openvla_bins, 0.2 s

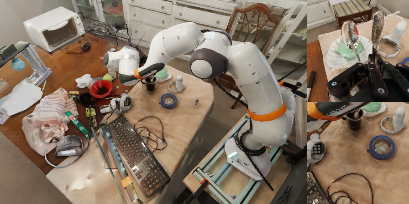R 2 -183 1083, 68 7 73, 51 67 -54, 6. Camera 888, 0 -61 -80

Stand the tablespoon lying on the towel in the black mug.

128 128 128 128 128 128 0
